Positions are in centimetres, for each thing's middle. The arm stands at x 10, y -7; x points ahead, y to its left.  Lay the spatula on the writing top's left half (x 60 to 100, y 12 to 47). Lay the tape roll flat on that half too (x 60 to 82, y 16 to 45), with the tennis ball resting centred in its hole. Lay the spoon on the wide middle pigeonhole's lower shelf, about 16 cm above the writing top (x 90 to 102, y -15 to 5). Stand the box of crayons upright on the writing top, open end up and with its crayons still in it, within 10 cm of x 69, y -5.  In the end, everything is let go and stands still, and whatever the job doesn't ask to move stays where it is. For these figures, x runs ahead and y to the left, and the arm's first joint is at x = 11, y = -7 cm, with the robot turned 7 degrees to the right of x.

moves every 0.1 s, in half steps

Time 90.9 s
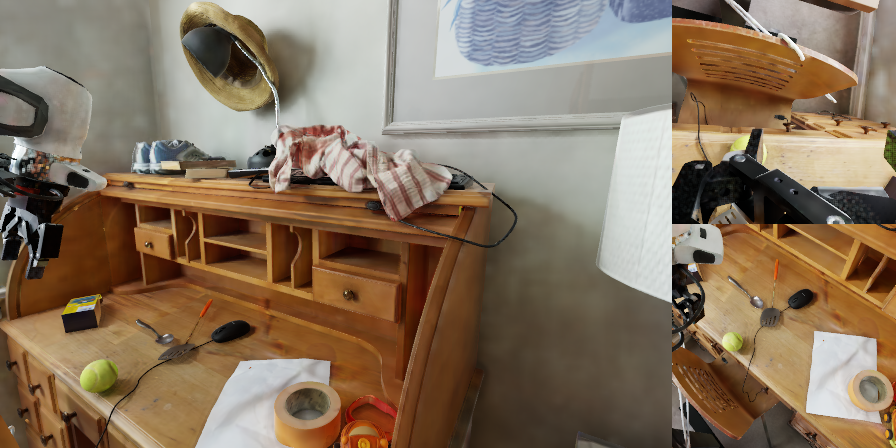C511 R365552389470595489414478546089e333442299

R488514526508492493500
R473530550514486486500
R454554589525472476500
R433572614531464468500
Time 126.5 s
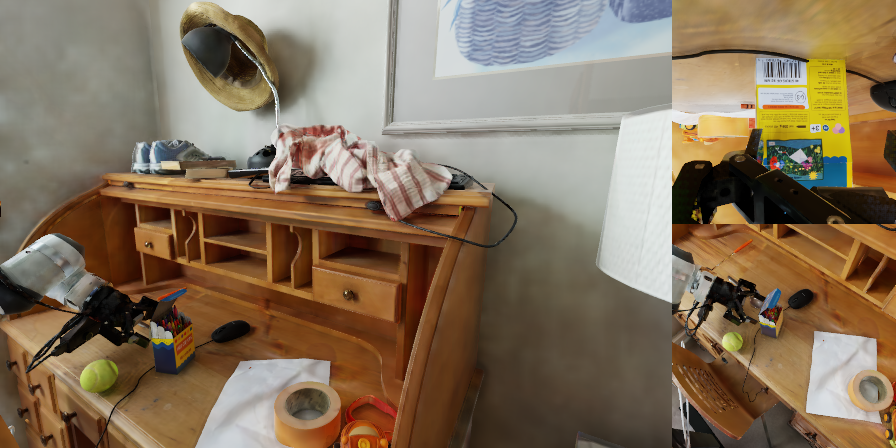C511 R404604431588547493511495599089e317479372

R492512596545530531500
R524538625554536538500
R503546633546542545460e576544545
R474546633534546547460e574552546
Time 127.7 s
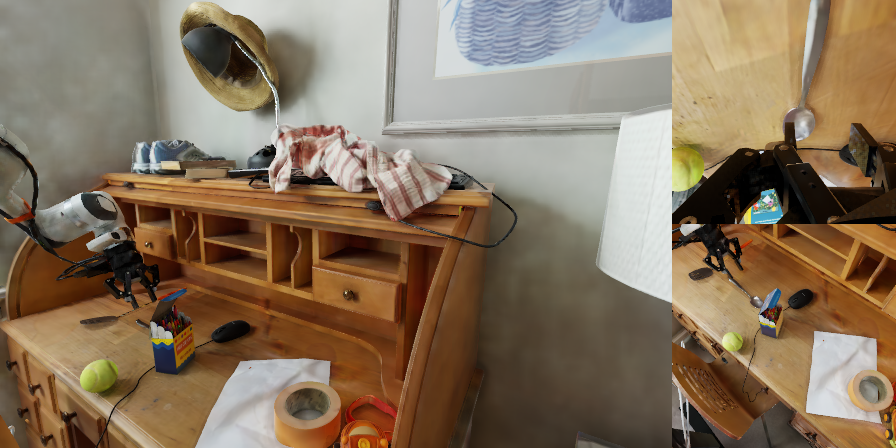C511 R374601464551580469560493580045e328490380

R487524505490504514500
R487522500491504512500
R484518497491504512500
R482514496491504512500
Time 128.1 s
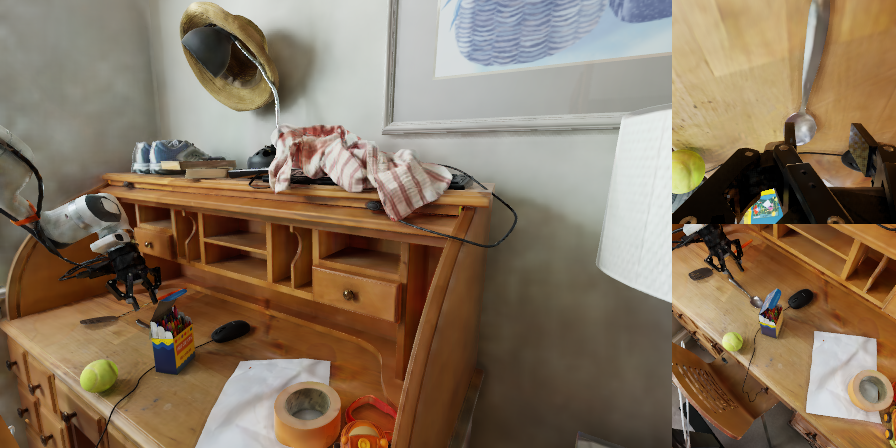C511 R374603464549580466561496579045e329493382

R485510499495502510500
R491506503496500508500
R496502501
hold
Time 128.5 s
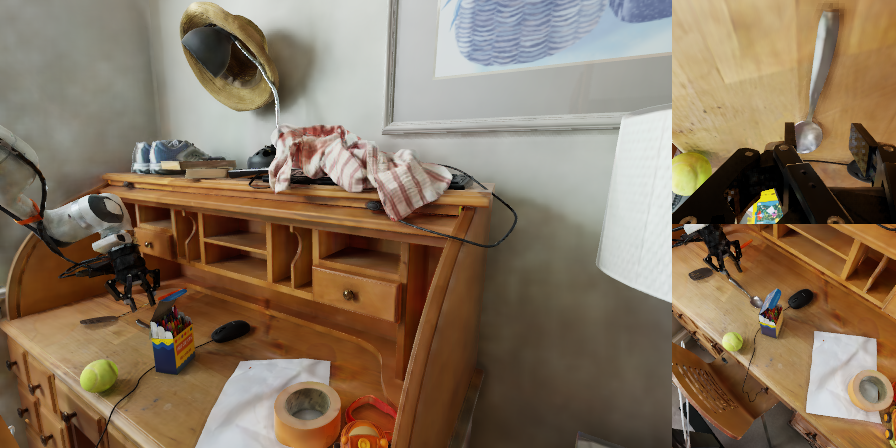C511 R373604465546581464561500579045e330495383

hold
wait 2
R491526510501502497500
R482552519
R473576527
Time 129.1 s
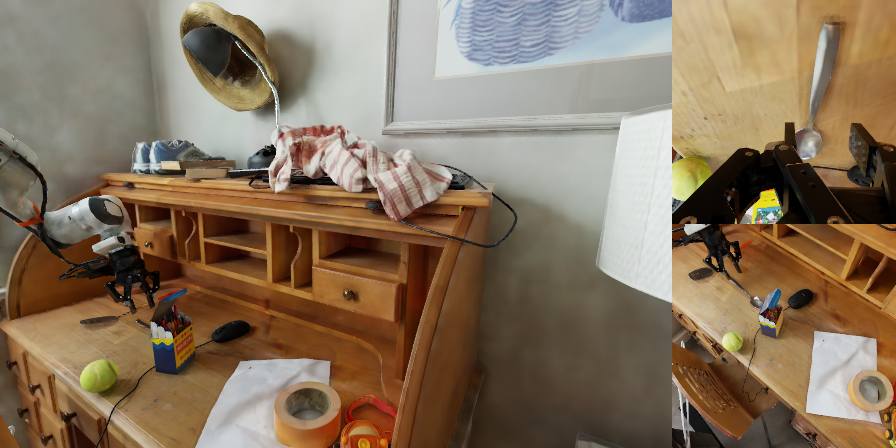C511 R371607466545582464561501579045e330497384

R469592532
R475580530501504497500
R482562528503506497500
R493534522503506497500
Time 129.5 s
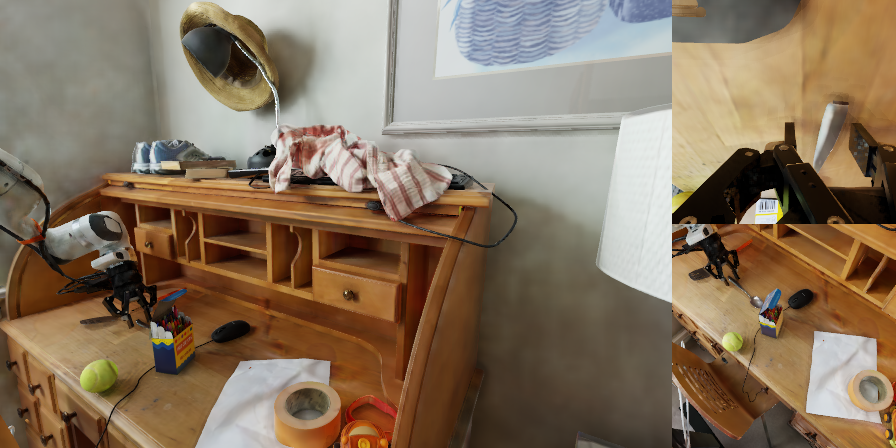C511 R367618468545581463561502579045e329508386

R500514517505506496500
R500500500500500500500
hold
hold
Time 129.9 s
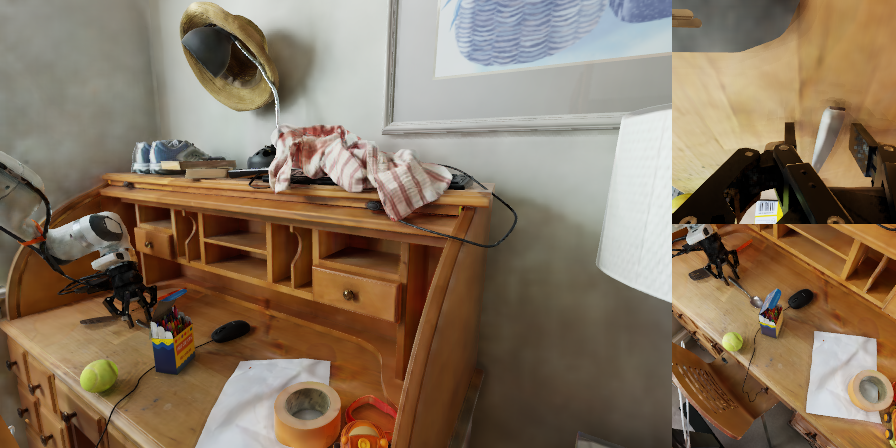C511 R367618468545581463561502579045e329509387

hold
R501500504501502497500
R503502508505504496500
R503504508505504496500
R503506508505504496500
R503506508505504496500
R503506508505504496500
R503506508505504496500
R503506508505504496500
R505506507
R505506507
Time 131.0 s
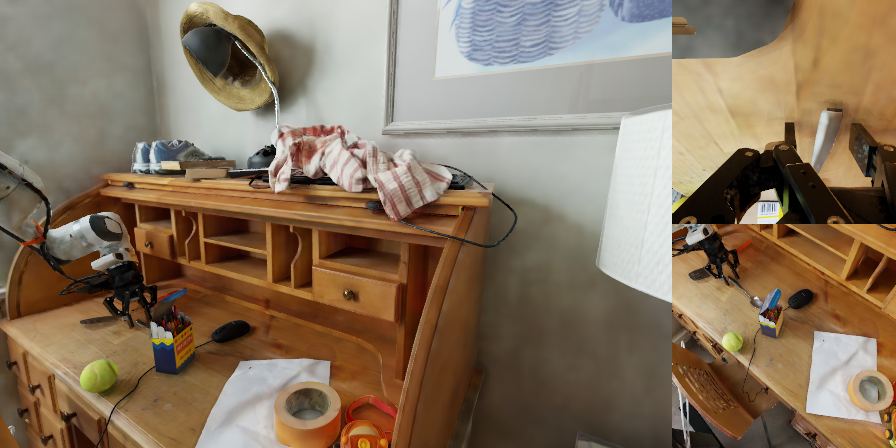C511 R367618469545581463562501578045e329510387

R504506505
R503506503
R503506501
R502506499
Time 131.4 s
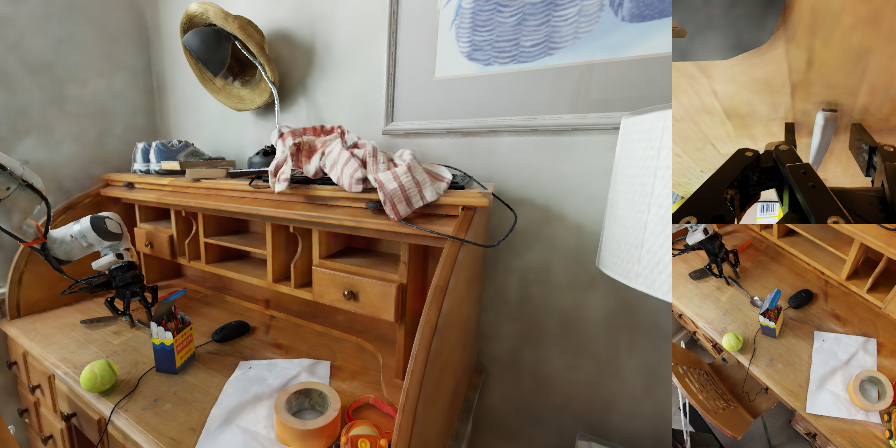C511 R367619469546581463563500578045e330510387

R500506500
R500506500
R500504500
R500504500
R500504500
R500504500
R500504500
R500506500
R500504500
R500502500
R500502500501500502482
R500500500501500502482
R500502500501500502460
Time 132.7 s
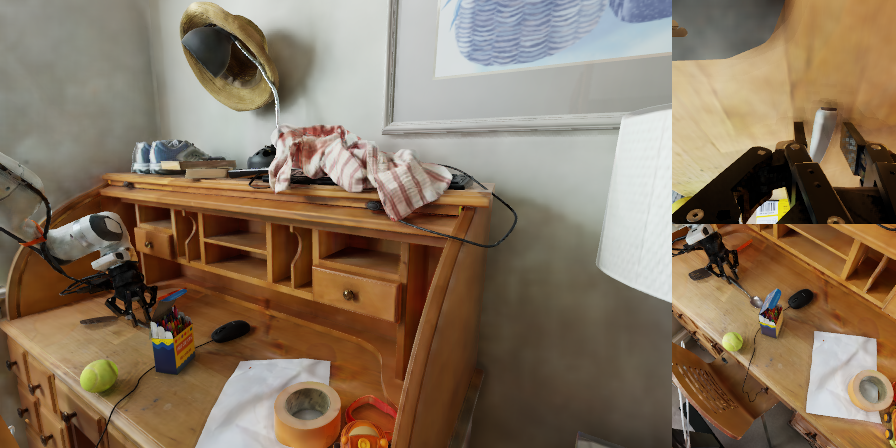C511 R367618469546581463563499578028e329510387

R499500498501500502467
R499500498501500502475
R497494499501500502485
R497494499501500502490
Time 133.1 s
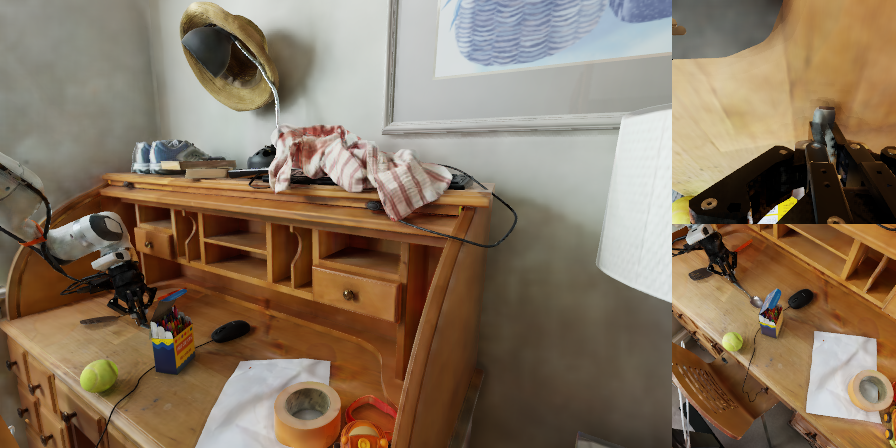C511 R367618469546581463563499578009e329510387

R497494499501500502491
R497494499501500502491
R497494499
R497494499
R497496499
R497496499
R497484499
R500472500
R517452494
R536432487
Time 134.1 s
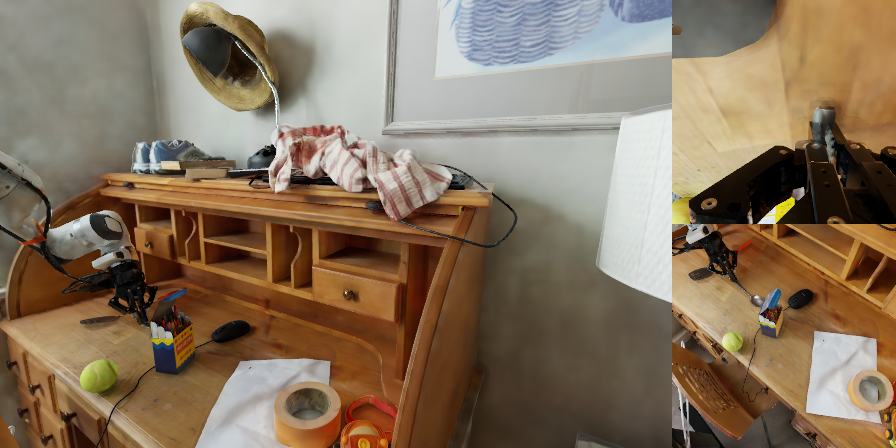C511 R368617470546581465563498578009e330509387

R534436483
R525446482
R512462485
R503474486494496500491
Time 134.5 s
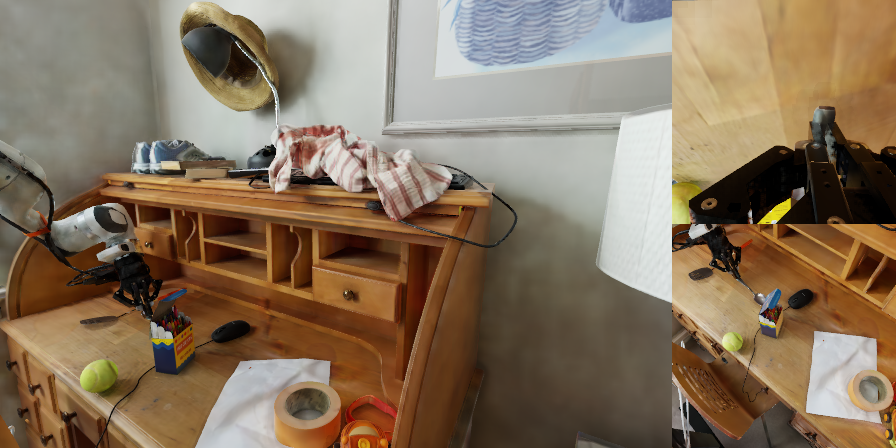C511 R372612470545582465564498577009e331505386

R500480487494496500491
R500480489496496499491
R499478492
R500480494
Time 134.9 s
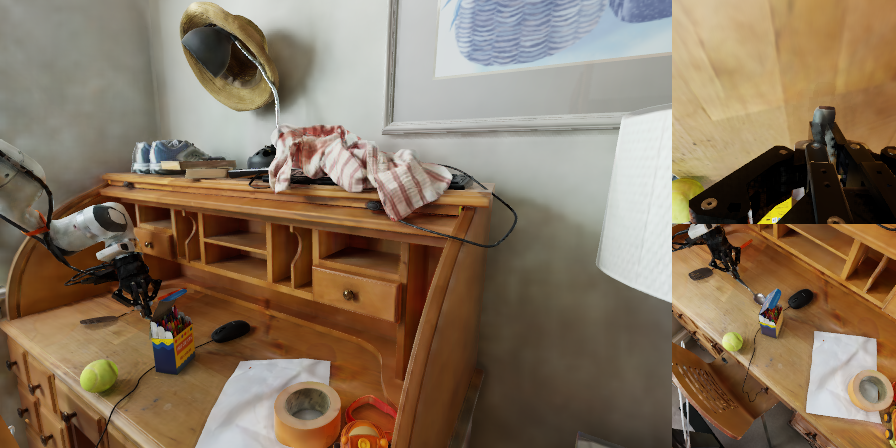C511 R371611469545582464563499578009e331504385

R502484495
R502490495
R504498494
R503502497
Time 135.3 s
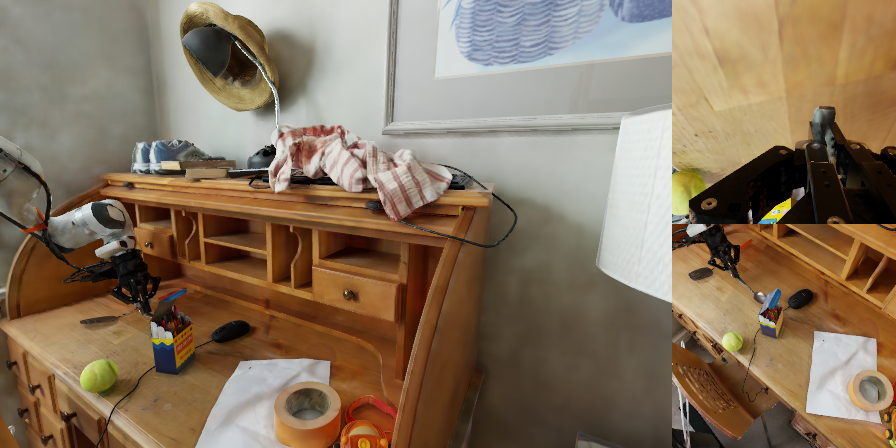C511 R372609468546582464562499578009e330502385

hold
hold
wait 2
R516478496503490503491
R533454490506478506491
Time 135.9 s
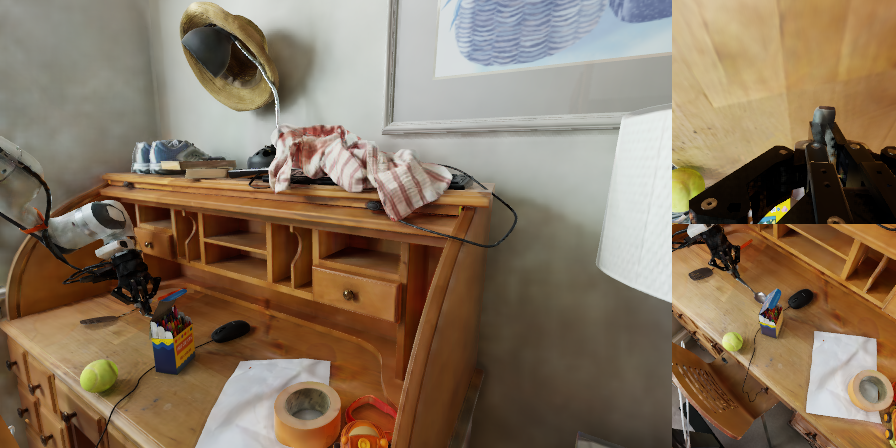C511 R373609468547581465560500580009e331499384

R561412480512460509491
R583378466517444513491
R594354449519436512491
R593346433519430512491
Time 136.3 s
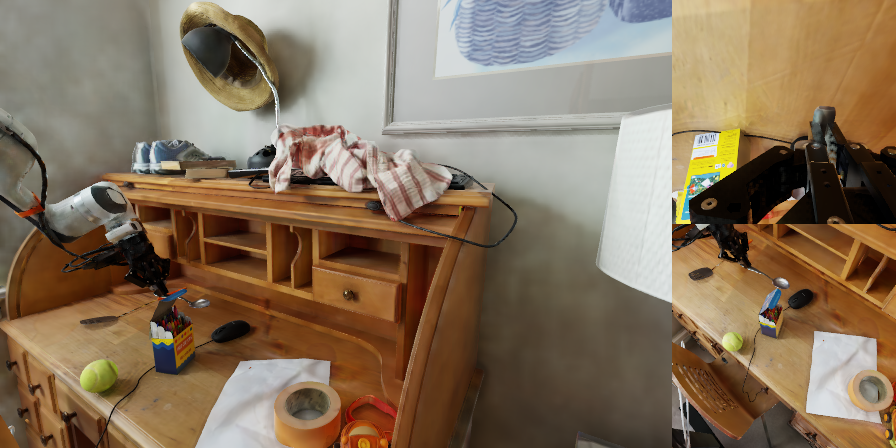C511 R384596470553583481541495591009e333484378

R577360419519428510491
R564376417518426508491
R544406416519426506491
R531426421519426506491
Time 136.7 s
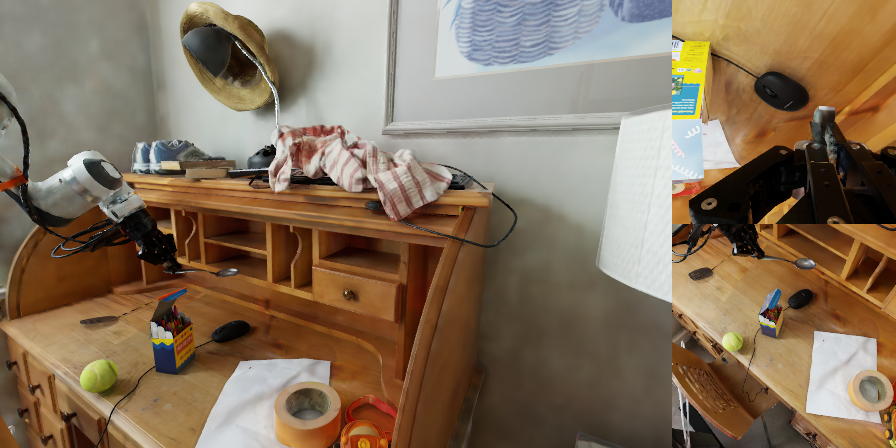C511 R399575463555583507506488599009e339461359

R511458426518426504491
R496482431520426503491
R507500466518436502491
R523512498516446503491
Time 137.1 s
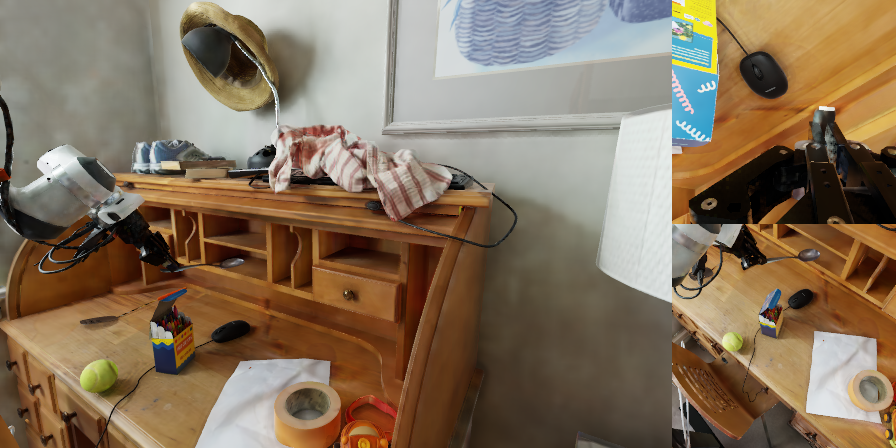C511 R403571453548581535466480592009e345452346

R543512542514468503491
R559510574510482503491
R568512599506490500491
R572512617506494500491
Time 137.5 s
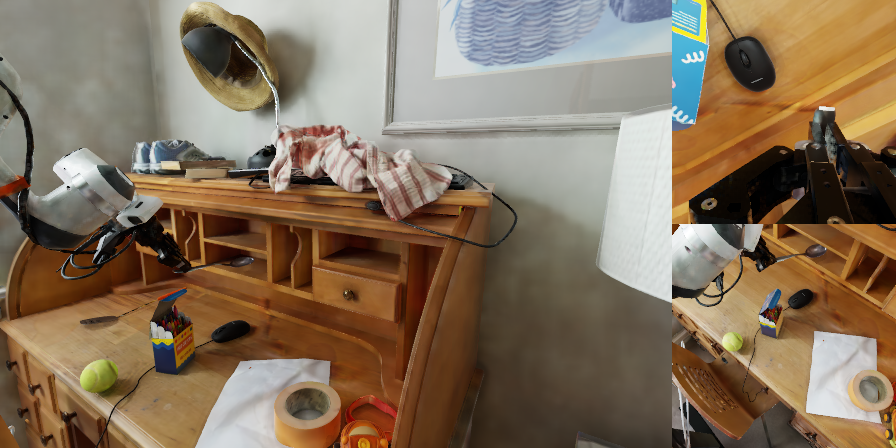C511 R410572458543580541458478588009e349455349

R567520614507496502491
R566526606507498502491
R553530583
R542532563
